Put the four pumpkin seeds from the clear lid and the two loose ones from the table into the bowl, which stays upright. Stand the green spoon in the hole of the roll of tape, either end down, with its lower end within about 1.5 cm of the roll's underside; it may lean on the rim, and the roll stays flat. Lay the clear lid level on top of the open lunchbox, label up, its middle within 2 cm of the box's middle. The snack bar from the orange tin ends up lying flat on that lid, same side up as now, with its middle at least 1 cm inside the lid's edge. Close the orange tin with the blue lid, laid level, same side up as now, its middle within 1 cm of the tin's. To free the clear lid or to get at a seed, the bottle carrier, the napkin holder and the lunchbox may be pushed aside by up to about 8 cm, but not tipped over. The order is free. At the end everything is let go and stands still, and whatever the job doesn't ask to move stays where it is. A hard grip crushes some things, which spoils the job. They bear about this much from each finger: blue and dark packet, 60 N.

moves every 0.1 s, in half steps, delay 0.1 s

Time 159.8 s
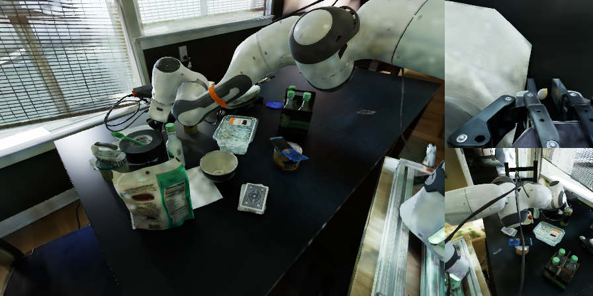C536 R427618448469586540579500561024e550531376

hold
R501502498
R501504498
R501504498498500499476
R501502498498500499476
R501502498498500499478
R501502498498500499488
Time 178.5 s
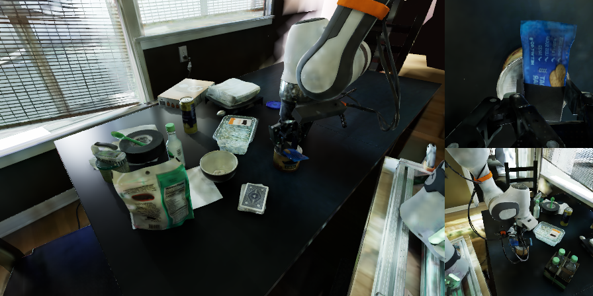C536 R542604387500600500407500463047e591447339

hold
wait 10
R500482500500504500490
R500464500500508500490
R480452518500512500490
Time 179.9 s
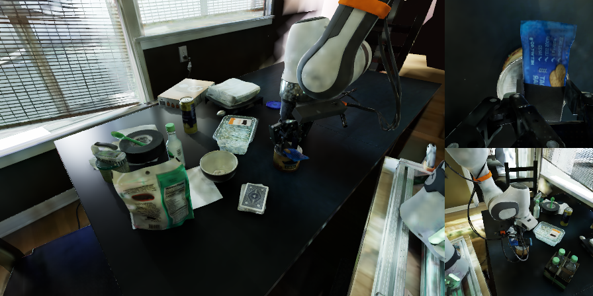C536 R542602386500600500406500465047e592446338

R460446536500518500490
R456454541500516500490
R443468553498516499490
R434482560498518499490
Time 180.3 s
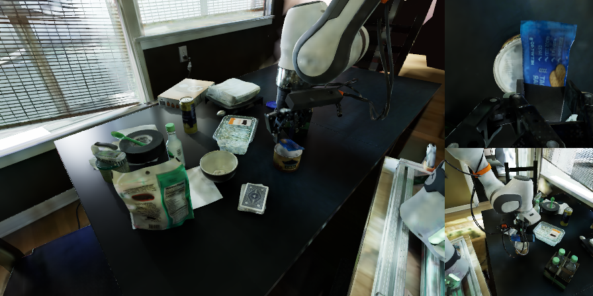C536 R538595391499600501404500472047e594445336

R424490567496520499490
R437502557496516499490
R432512559496516499490
R428516562494518498490
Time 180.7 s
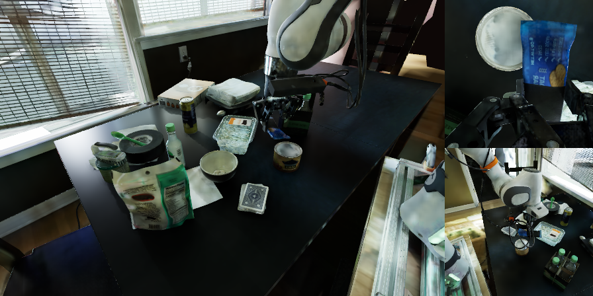C536 R529591400499600502402499482047e591446339

R419516569494522498490
R430516558494518498490
R426520561494518498490
R424522563494518498490
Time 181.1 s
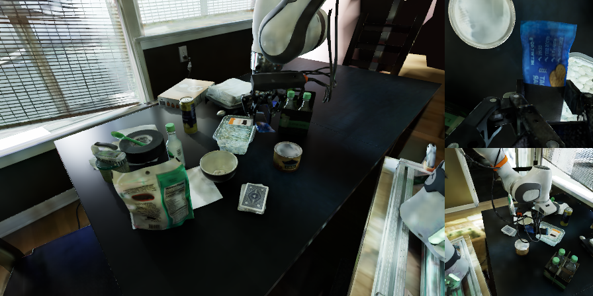C536 R522590407499600502400499490047e586449343

R415522570496520499490
R428524558496516499490
R429534554496516499490
R436540548494516498490
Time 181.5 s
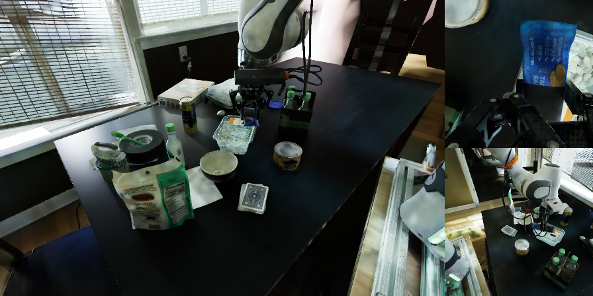C536 R513590415499600502400499499047e581453349

R437542546494516498490
R441542541496514499490
R451538532496510499490
R462540521496508499490
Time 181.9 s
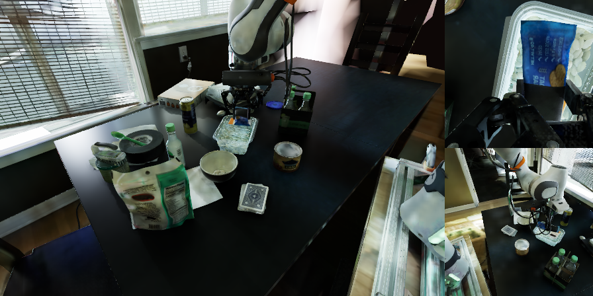C536 R507593421499600502400499506047e576457353

R471542514496506499490
R475540509496506499490
R477538508496506499490
R480536503
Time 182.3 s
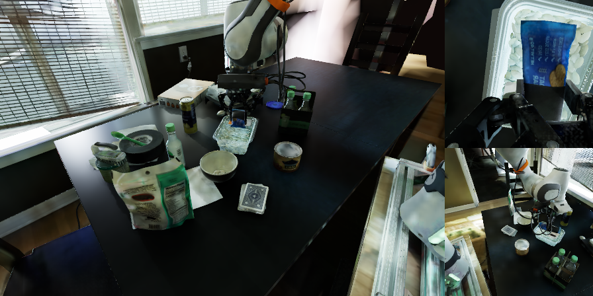C536 R506596422500600501400500508047e574459356

R483534500
R486532499
R488532497
R487528499497502501519
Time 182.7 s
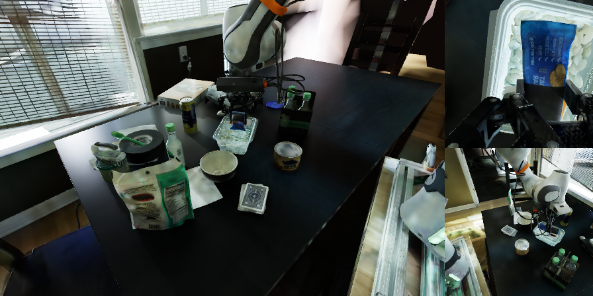C536 R506598422501600500400501509047e572460356

R485526500499502502519
R485524500499502502519
R484522502499500502513
R484522502
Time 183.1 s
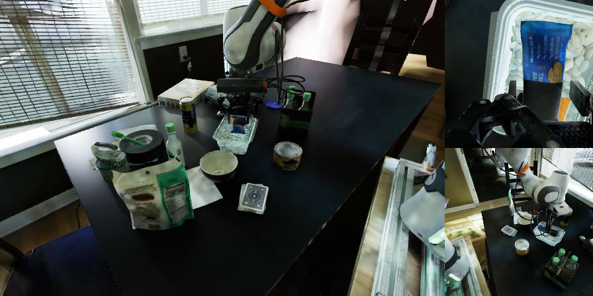C536 R506599422501600500400501510066e572461357

R484522502
R486520503
R488514504
R491508505
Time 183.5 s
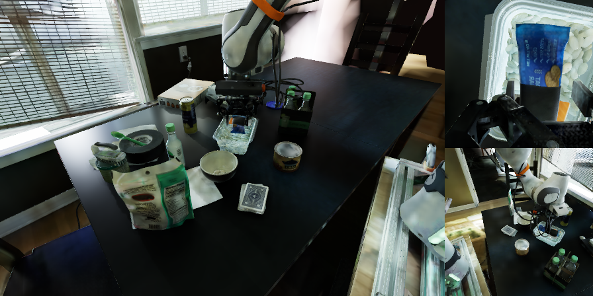C536 R505601421501600500401501511066e570462357

R498502506
R501498503
R502496501
R503496499
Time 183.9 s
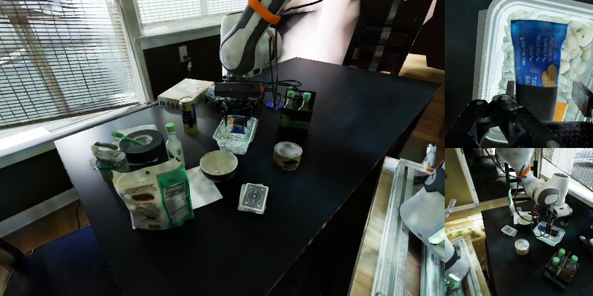C536 R504602422500600500400500509066e569463357

R501496496
R503496497
R503496497
R503496497
R503496497
R503496497
R503496497
R503496497
R503496497
R503498497
R504498495
R504500495
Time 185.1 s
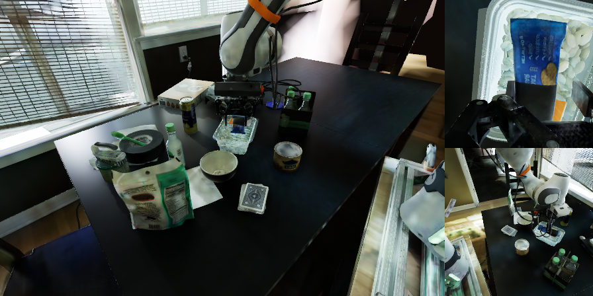C536 R504601422500600500400500509066e570463357

R504500495
R504490495500500500522
R501482496500500500522
R501470496500500500519
R501462498500500500510
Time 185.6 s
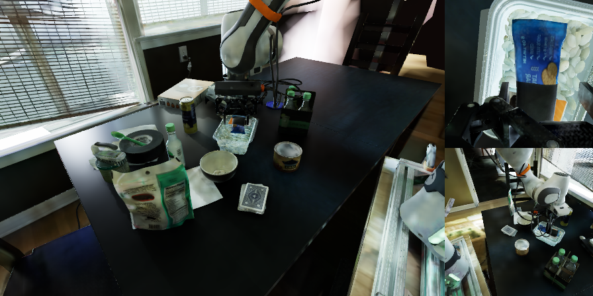C536 R504600422500600500400500509086e571461356

R514442514500502500500
R524426531500504500500
R541440555500508500500
R551458574500512500500
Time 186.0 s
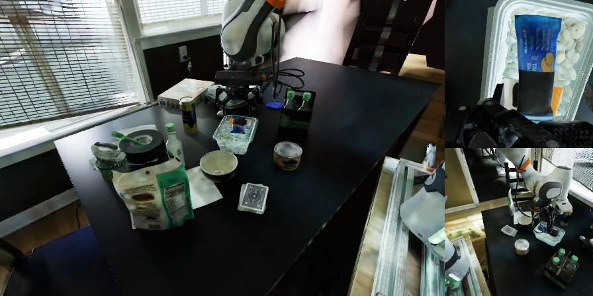C536 R508590426500600500401500512087e575459355

R553482583500514500500
R538498568500510500500
R532506571498510499500
R531510574499512497500
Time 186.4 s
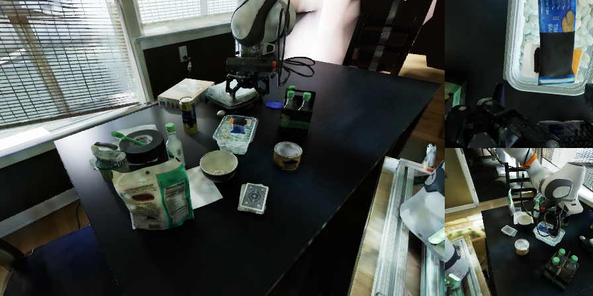C536 R517587436499600500402499518087e578458357

R533514586501514498500
R526518577501510498500
R526520581501510498500
R529520584499512497500
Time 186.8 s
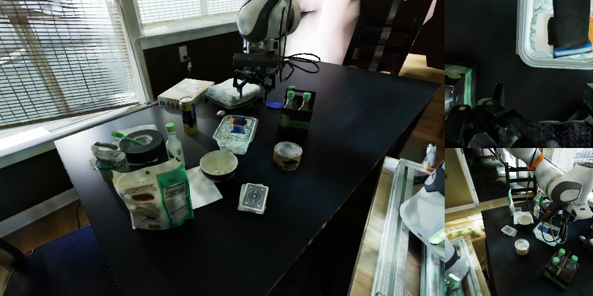C536 R523587444499600500403499524087e579459360

R534518593499514497500
R526518581500510500500
R529518584500510500500
R530520587501512498500
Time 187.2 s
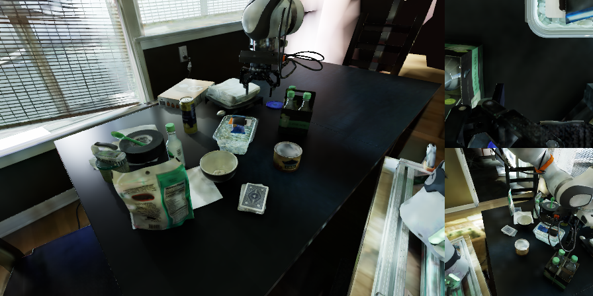C536 R530587455499600500405499531087e579462365

R536520594501514498500
R526520581501510498500
R529520584499510497500
R530520587499512497500
